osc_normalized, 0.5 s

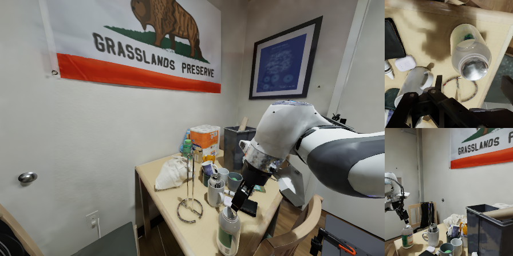R 410 244 207, 25 4 -97, -16 99 0, 79. Camera 259 574 533, 77 -60 -21, -62 -79 1

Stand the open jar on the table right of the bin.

[-0.011, 0.028, -0.003, -0.003, 0.007, 0.012, -0.79]
